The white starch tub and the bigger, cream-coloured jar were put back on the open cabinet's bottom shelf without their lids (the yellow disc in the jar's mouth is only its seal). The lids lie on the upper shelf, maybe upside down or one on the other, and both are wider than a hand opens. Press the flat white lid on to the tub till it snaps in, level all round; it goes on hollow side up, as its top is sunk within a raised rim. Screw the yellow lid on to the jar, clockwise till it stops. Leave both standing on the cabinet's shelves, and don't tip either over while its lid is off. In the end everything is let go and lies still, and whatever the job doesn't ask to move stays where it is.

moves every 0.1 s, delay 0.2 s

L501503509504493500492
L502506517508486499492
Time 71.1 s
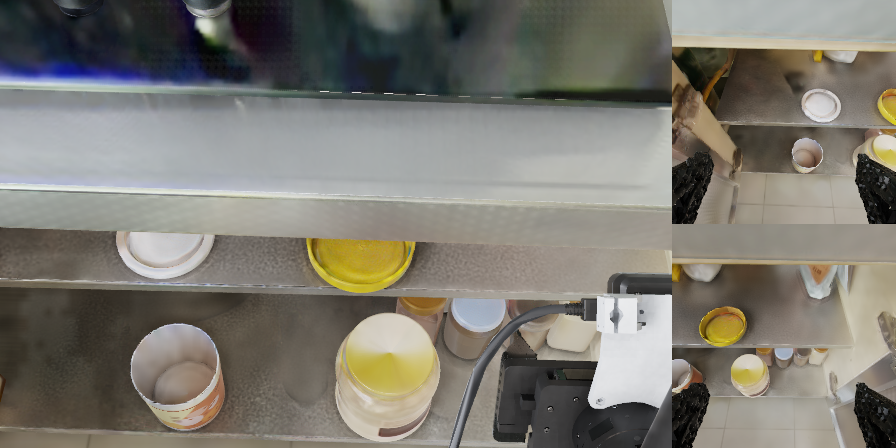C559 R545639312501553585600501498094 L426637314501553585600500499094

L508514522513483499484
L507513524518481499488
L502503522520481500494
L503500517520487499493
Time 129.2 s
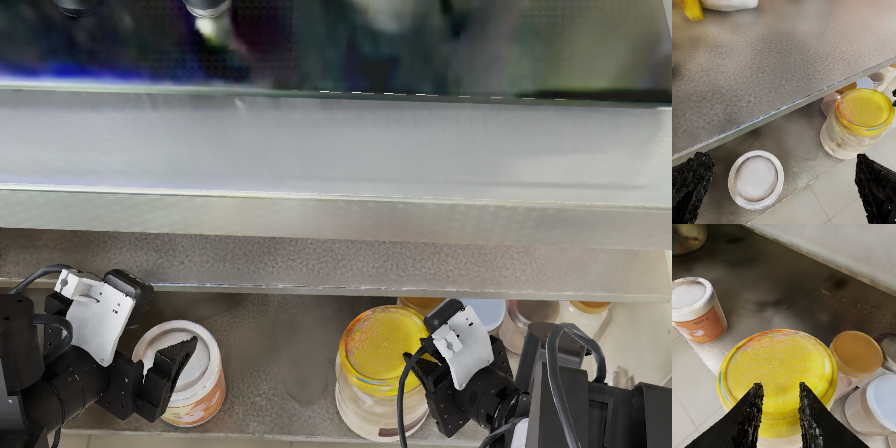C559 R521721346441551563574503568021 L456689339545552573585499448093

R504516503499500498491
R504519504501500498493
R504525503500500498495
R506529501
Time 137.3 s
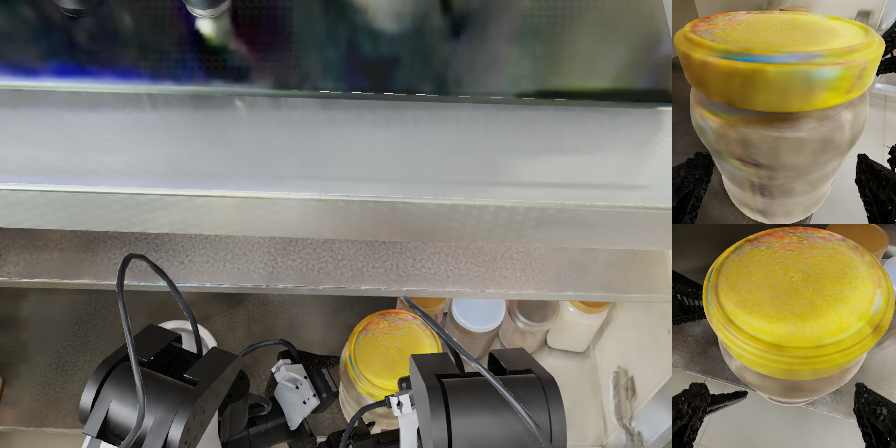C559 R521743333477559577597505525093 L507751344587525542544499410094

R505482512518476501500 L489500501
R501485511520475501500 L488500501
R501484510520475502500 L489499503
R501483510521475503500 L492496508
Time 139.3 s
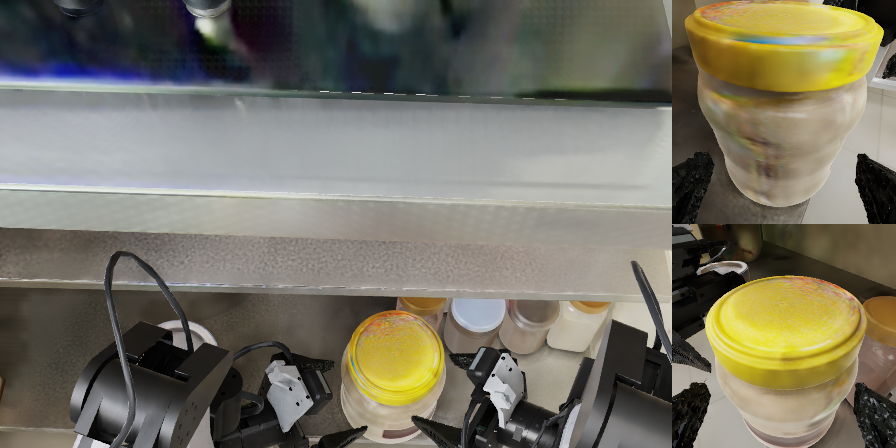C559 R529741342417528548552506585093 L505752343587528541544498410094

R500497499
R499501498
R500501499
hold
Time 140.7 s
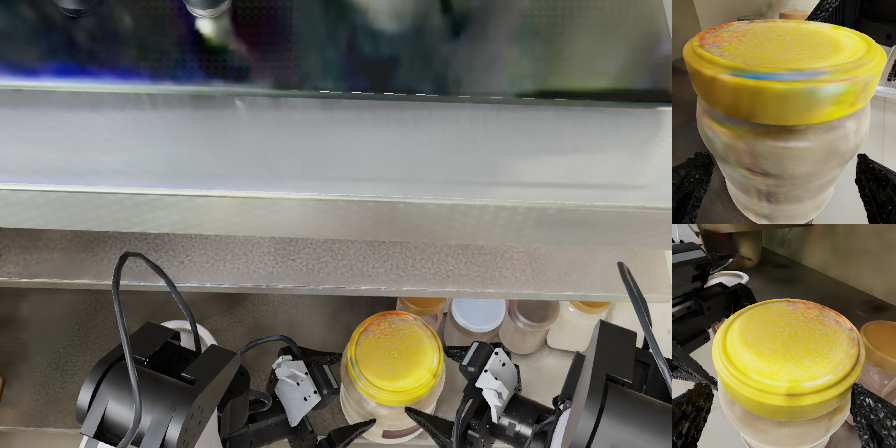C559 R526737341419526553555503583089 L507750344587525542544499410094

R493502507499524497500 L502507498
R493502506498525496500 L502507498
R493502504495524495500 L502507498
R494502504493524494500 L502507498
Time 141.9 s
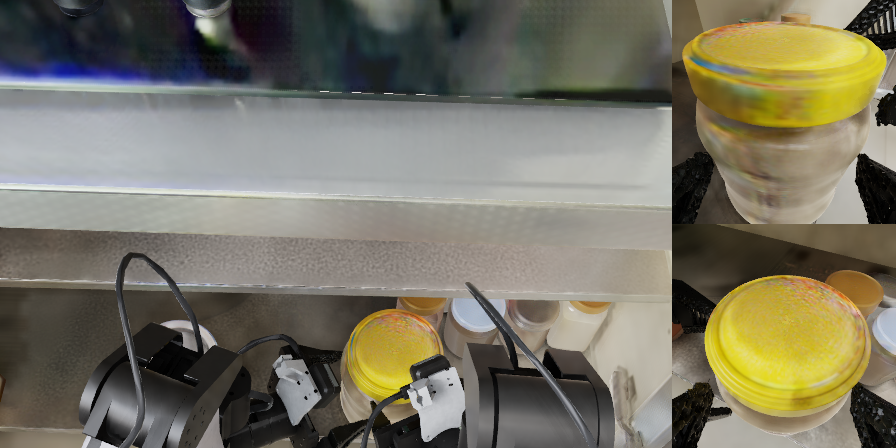C559 R521738339465549580592500540089 L508749345587524543544500410094

R518496492503498501500 L491506494497500503500
R519494500509491503500 L491506494497501503500
R515494507514484504500 L492505494497500502500
R507496509516479504500 L492504494497501502500
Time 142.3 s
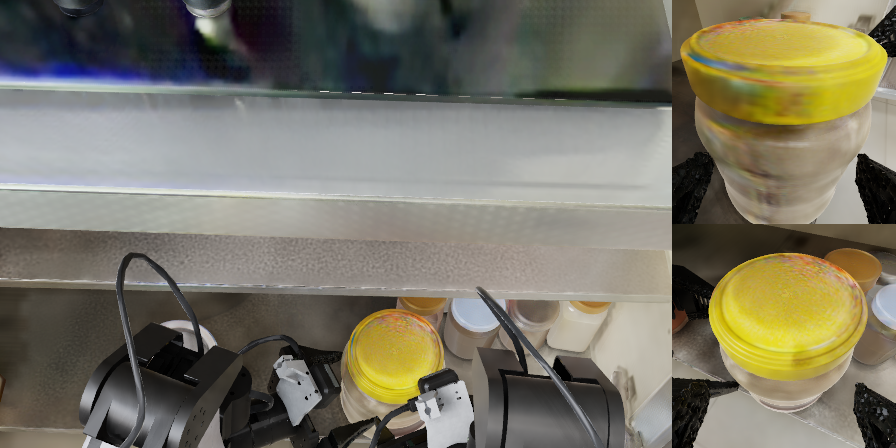C559 R524739334465551578592504539093 L508750345587524543544500410094

R500500507516476505500 L492504494498500502500
R498500505516475506500 L492504494498500502500
R498502504512476505500 L493503495
R497505501506477504500 L495500498
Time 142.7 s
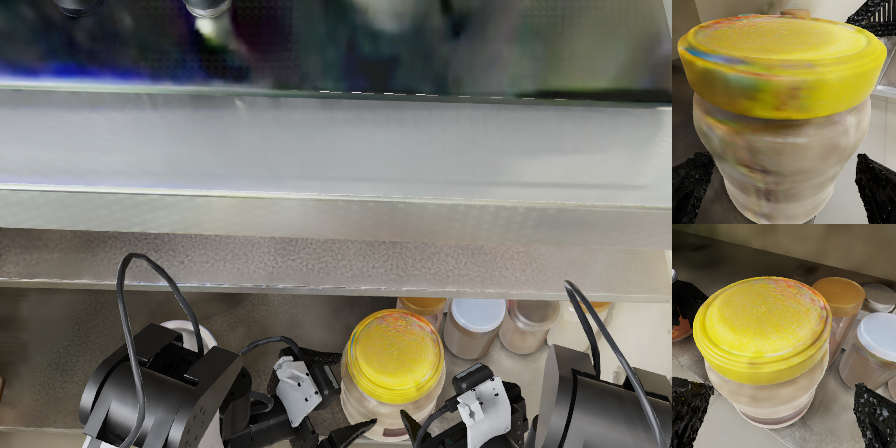C559 R530737338449537578585504553093 L507751344587526543544499410094

R495508498502480503500 L498497500
R496509497499481502500 L499495502
R498507499499482501500 L499494502
R501505502499483501500 L499494503
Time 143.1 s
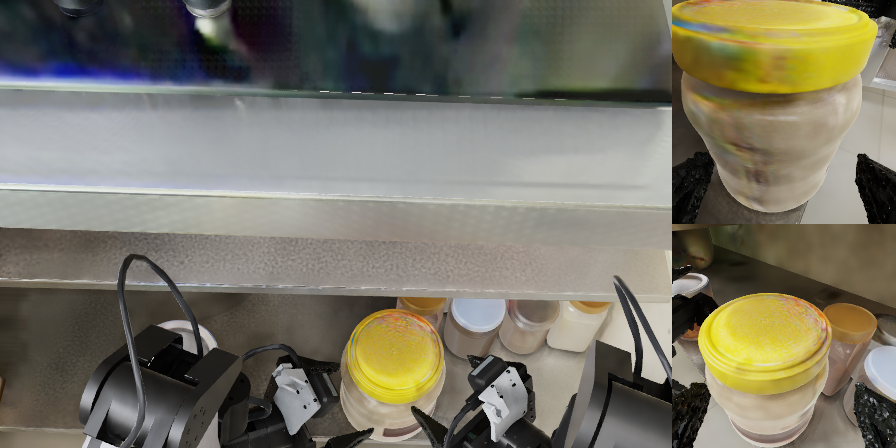C559 R530737341431527567570502572093 L507753342586528542544498410094

R500501502499487500500 L500494503
R498501498498491501500 L501494503
R496502494497495501500 L501495503
R497502496498497501500 L501495503
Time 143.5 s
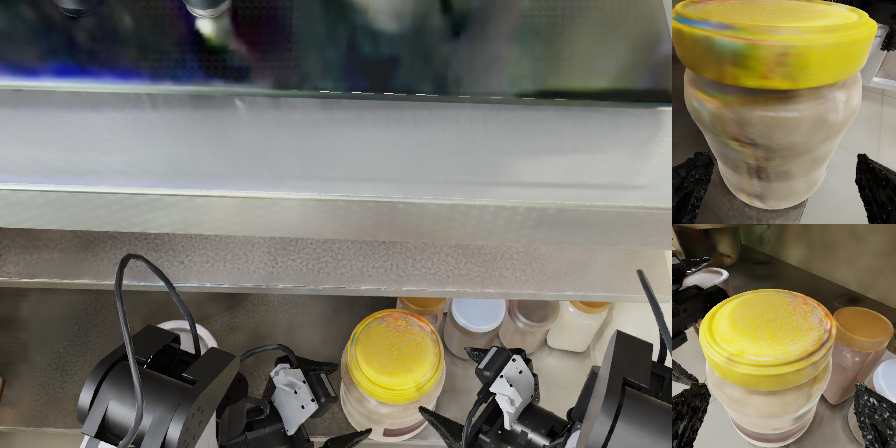C559 R531737342423527558560501580093 L506753342586528542544498410094

L501495503
R502498504 L501495503
R502498505 L501495503
R502498504 L501496503
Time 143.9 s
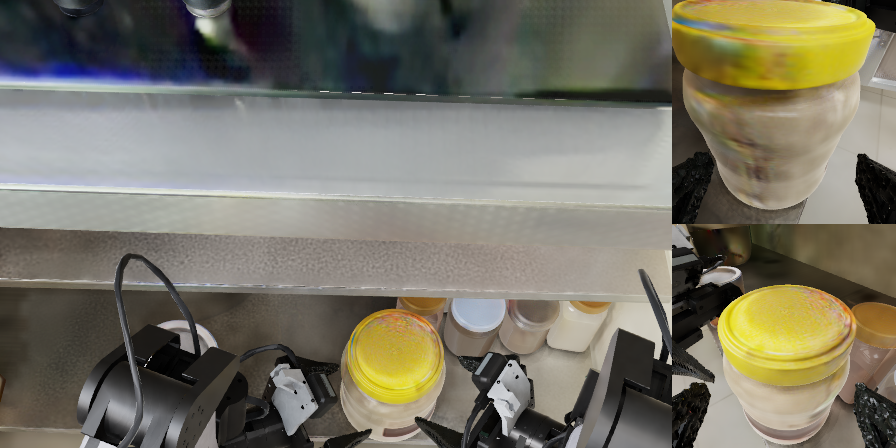C559 R530738340420527554557505582093 L506752342587528541544498410094

R501499502 L501498502
hold
R501499502
hold
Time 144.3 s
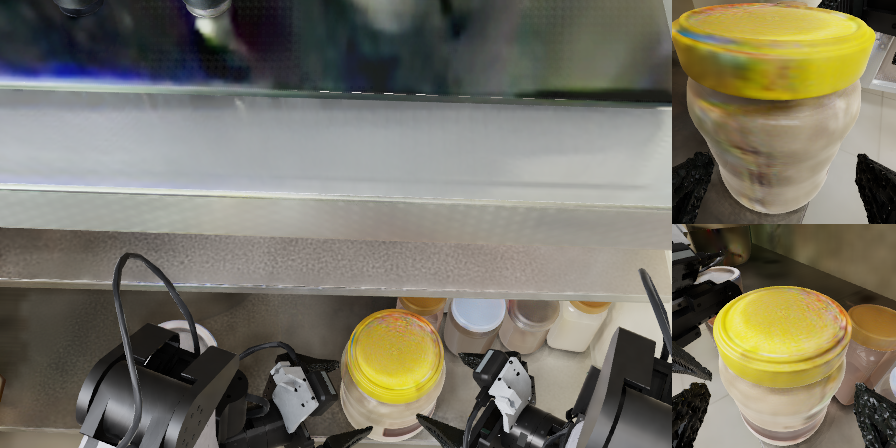C559 R530738341420527554557504582093 L506752342587527541544498410094

R496499504 L501499502
R492499506 L503499503500500499500
R488499509 L504499504
R485500511 L505499506501500498500
R482502508 L508500503
R483504504 L510501500
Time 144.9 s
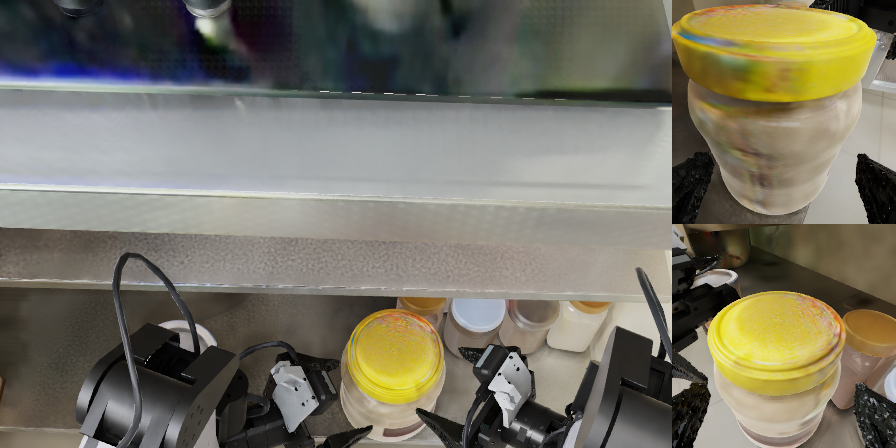C559 R530737343420526554557503582093 L506751343587527542544499410094

R485507500498503499495 L511503496
R485510496497503499495 L512503495
R488511495497508498500 L511503496
R488511493497511499500 L510503496
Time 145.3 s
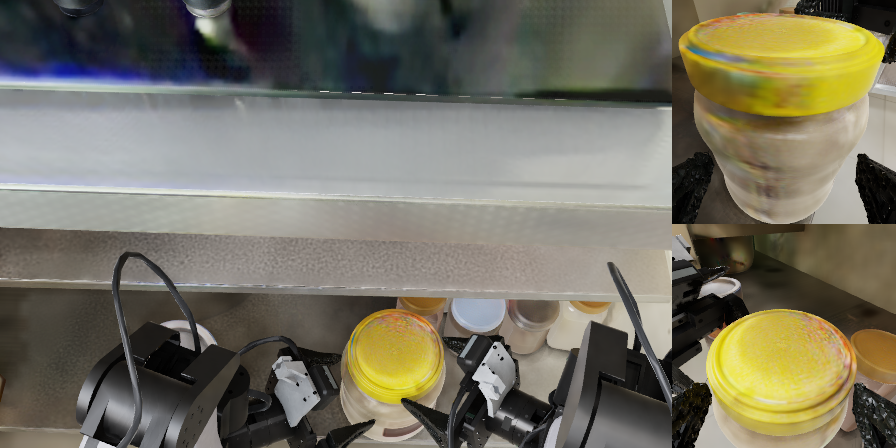C559 R525735345419525554556501583091 L507750344587526542544499410094

R487511493497514500500 L510503496
R487511493497516501500 L509503495
R485512494497513501500 L512503494
R483512494497511501500 L515503492
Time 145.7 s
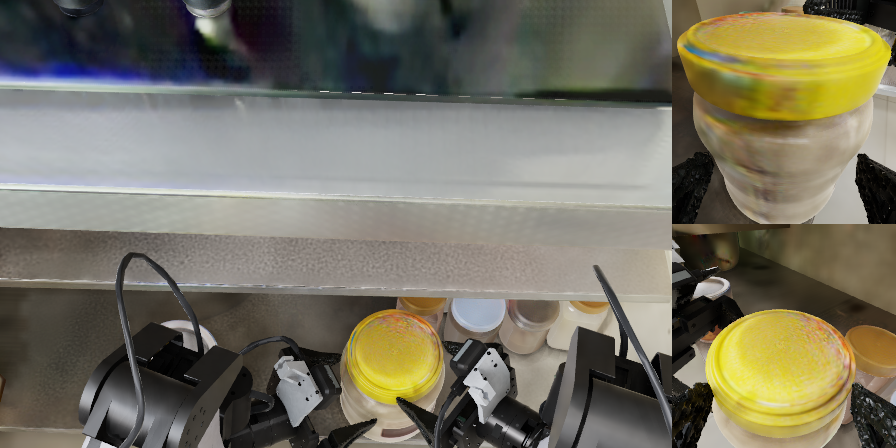C559 R525735344426526561564500577089 L507751345586526543545499411094

R485512495497507501500 L515503493
R484513493494509499500 L515503492
R482513490491512497500 L515503490500503499500
R481513489490514495500 L515503489500504499500
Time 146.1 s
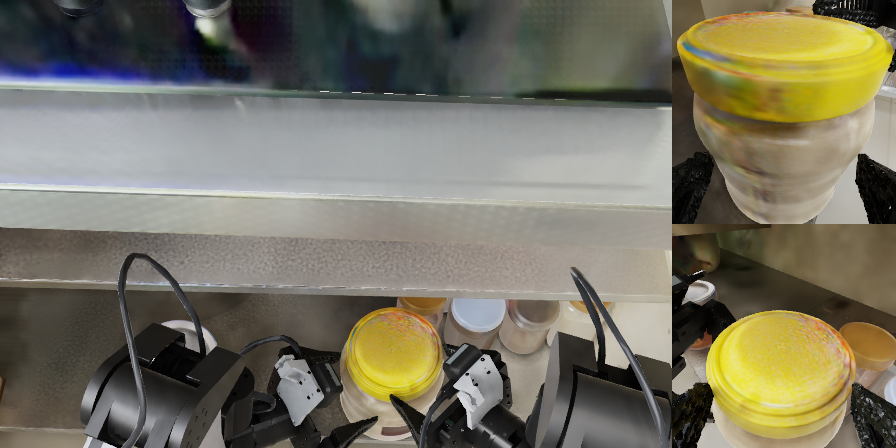C559 R524734344432527569571500570089 L508751345585526545547499412094

R481512490488518494500 L515503489500504499500
R481512490486520494500 L516502489500504499500
R483512491488515497500 L516503489500504499500
R485512491490509500500 L516503488500504499500
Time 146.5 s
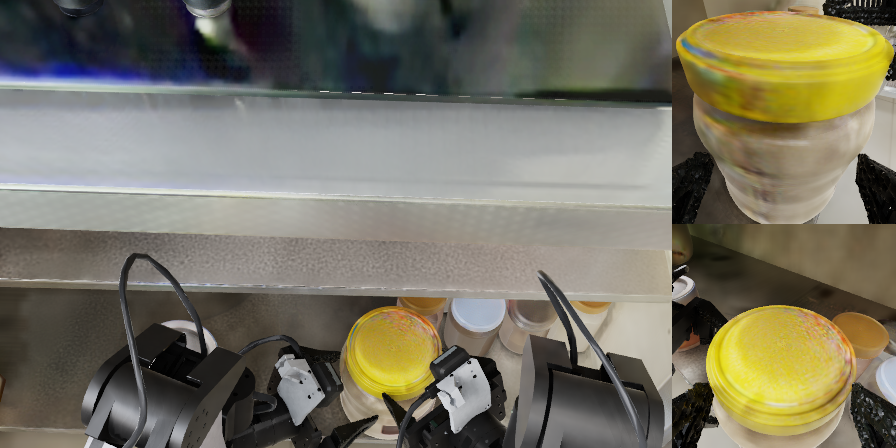C559 R522735343448536578583497556089 L507751346585527546548499412094

R486513489492503503500 L516503488500505499500
R486513489493501503500 L515502488500505499500
R485512490494499503500 L514503488500505499500
R484512489494499502500 L514503488500505499500
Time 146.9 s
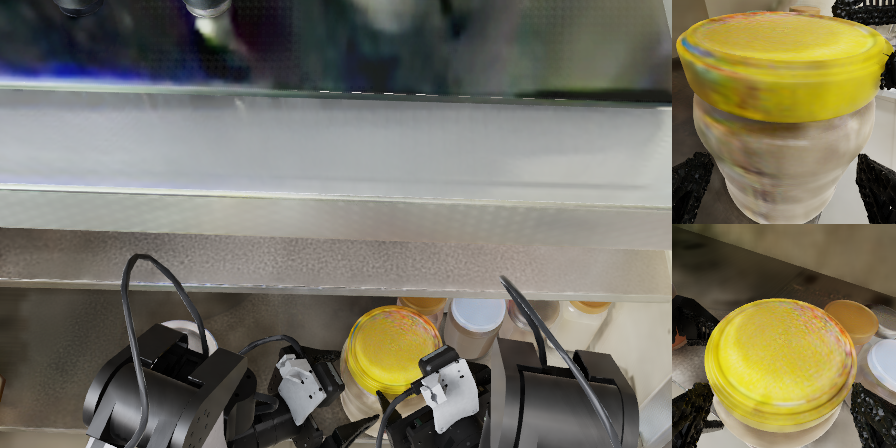C559 R522735343455539580587497549089 L508751346584527547549499413094

R484512489494499502500 L514503488500505499500
R484512489494499502500 L513502488500505499500
R484512489494499503500 L513502488500505498500
R484512489494498503500 L513503488500506498500
R484512489494498503500 L513502488500506499500
R484512489494498503500 L514502488500506498500
R484512489494498503500 L513502488500505499500
R484512489494498503500 L513502488500505499500
R484512489494498503500 L513502488500505498500
R484512489494498503500 L513502488500506498500
R484512489494498503500 L513502488500506498500
R484512489494498503500 L513502488500506498500
R500500500500500500500 L500500500500500500500
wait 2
R497501499
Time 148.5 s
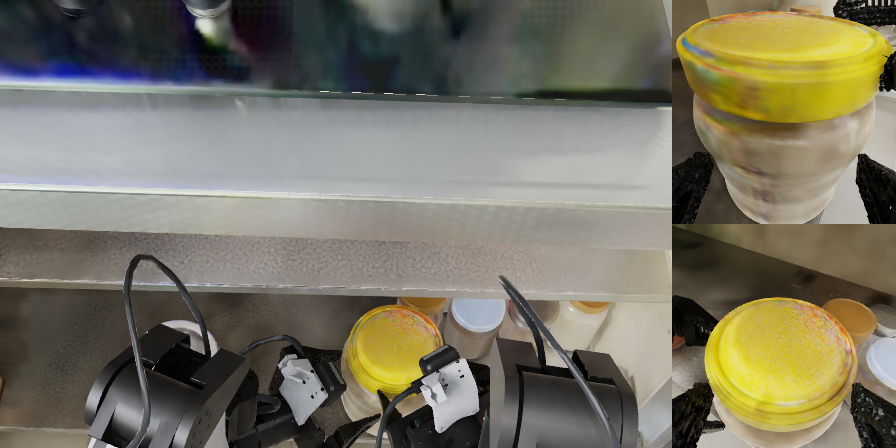C559 R523735343456540581587497549089 L508751346584527547549500413094

R497501499
R497501499
R498501499
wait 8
R499500500500500500505
R499500500500500500505
hold
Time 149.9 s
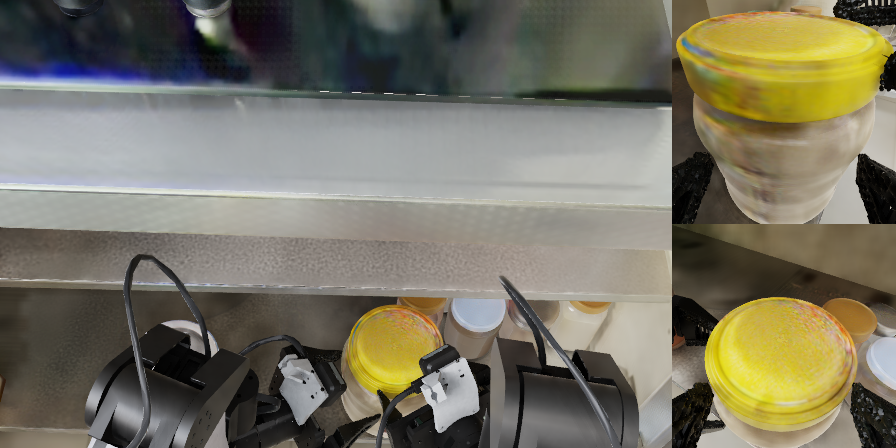C559 R523735343456540580587497549090 L508751346584527547549500413094

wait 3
R502500496 L496500497
R504500492 L492500495
R506500488 L488500493
R508501485 L484501491
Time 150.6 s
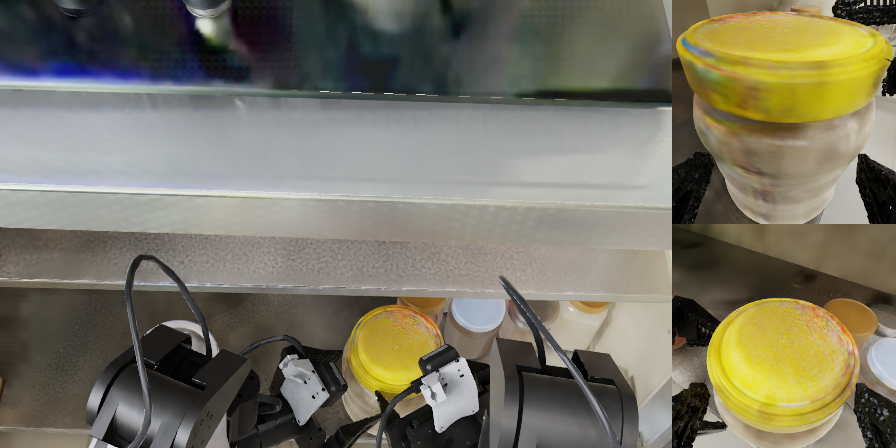C559 R522735343456540580587497549094 L508751346584527547549500413094

R507499473498500499500 L483499482498496504500
R505498463495500498500 L483498476496491507500
R506499467496501497500 L485496483497489507500
R507492475498501495500 L486489497500486507500
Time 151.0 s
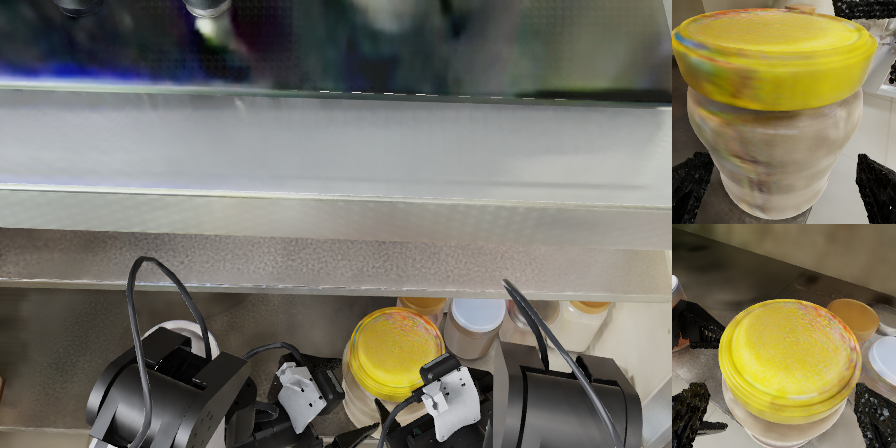C559 R522735338454540579586499550094 L507752340584529545548497412094

R510486483502501494500 L484484511503482507500
R511483485503501494500 L480484511502481507500
R510486484501502495500 L481487510501481507500
R509489491502502496500 L481491513502484505500
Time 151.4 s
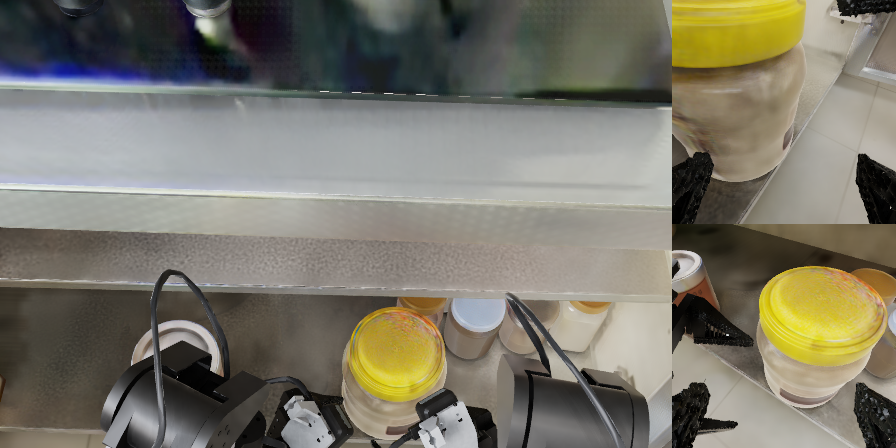C559 R521735327454546576586502551094 L508752331581537545550496414094

R509490498503501496500 L480492513501484505500
R510492502503502496500 L479492513501484505500
R510492502503502496500 L480490510500484506500
R510492502503502497500 L482490509500484506500
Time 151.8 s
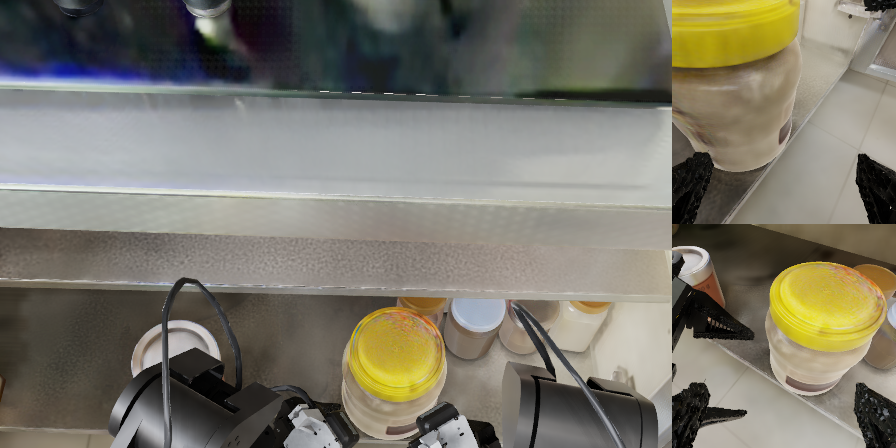C559 R521734324455548575586501551094 L508751329577542549555497417094

R510492502503502497500 L481491509500484506500
R508494501502502497500 L480494509500484506500
R504497500 L478496510499485505500
L479496513500486504500
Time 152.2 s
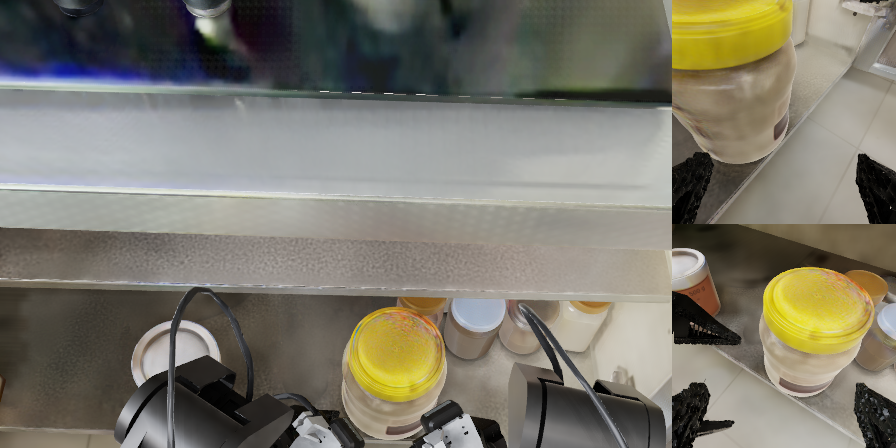C559 R523733324456547577586498550094 L508750326573545552559497420094

R501503499 L480495515501487504500
R501503499 L481495515501489503500
R501503499 L481495514501490503500
R501503499 L481496514501490503500
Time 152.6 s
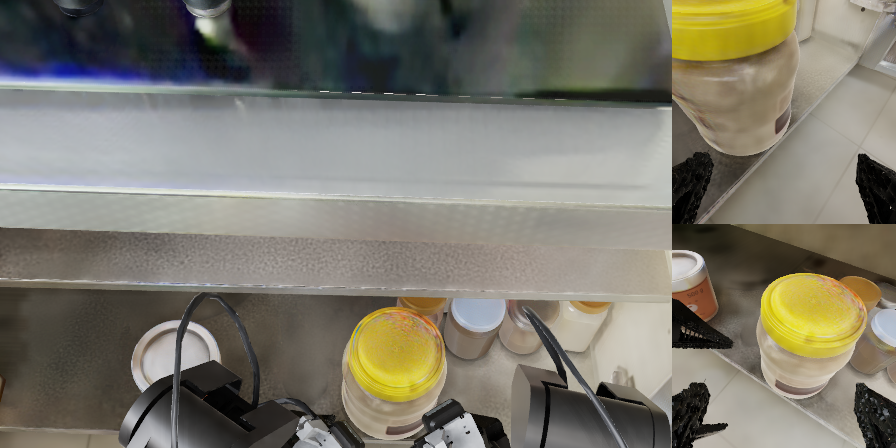C559 R524731324456546577586497551094 L507750325570547555563498422094

R501503499 L484496513501491503500
R501503499 L487499510500493503500
R501502499 L489502507500495502500
R500502499 L493504503499497501500
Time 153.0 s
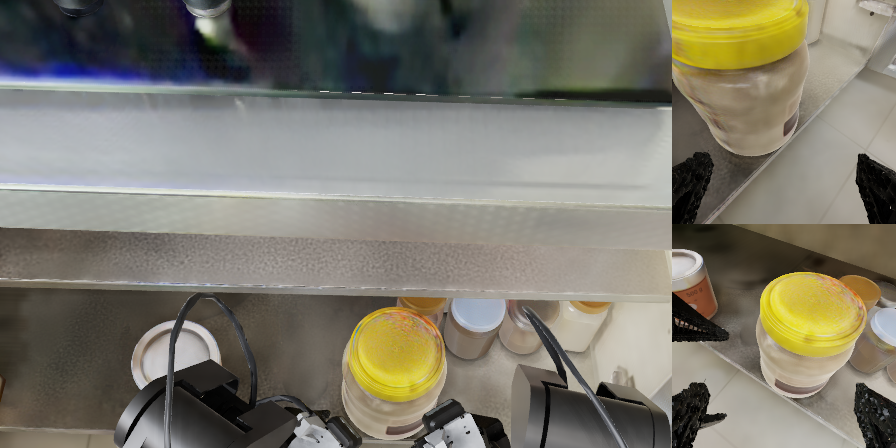C559 R524732324457546577586497550094 L505748327567547558566499425094

L496504500
L499504498
L499504497
L500503497
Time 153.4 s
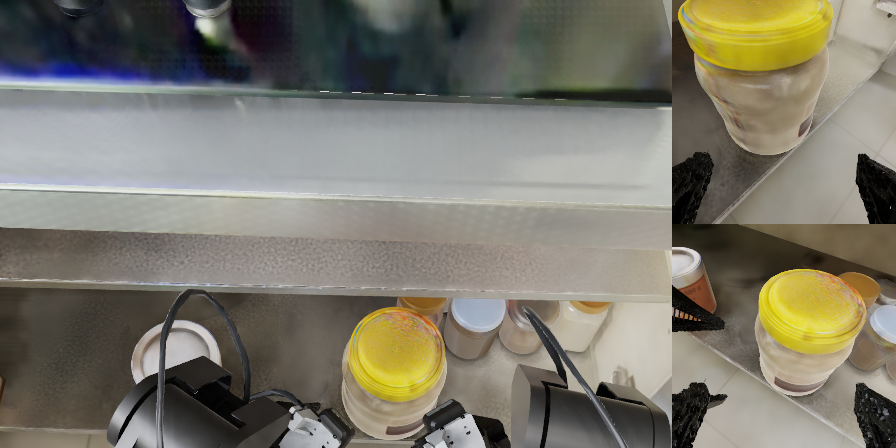C559 R524732324458547577587497550094 L503748329564547561569500428094

L500503498
L500503498
L500503498
L500502498
L500502498
L500502498
L500502498
L500502498
L500502498
L500502498
L500502499
L500502498
L500502498
L500502499
L500502499
L500502499
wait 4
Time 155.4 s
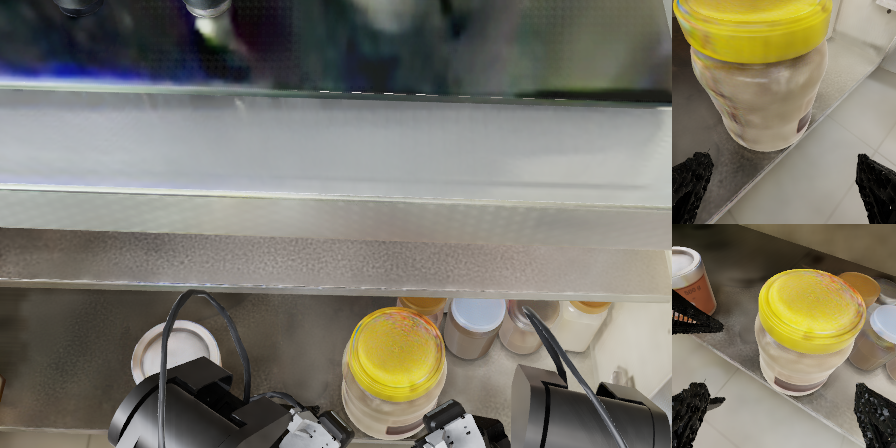C559 R524732324458547577587497550094 L503748328564548560569500427094

hold
hold
hold
hold
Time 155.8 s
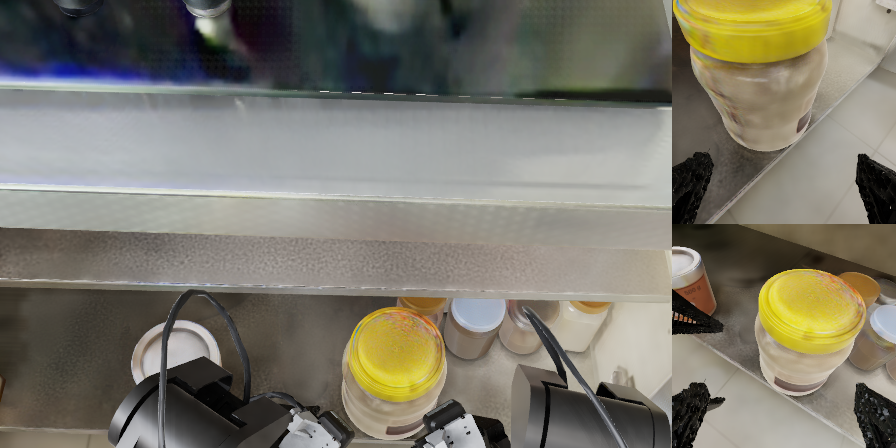C559 R524732324458547577587497550094 L503748328564548560569500427094

done
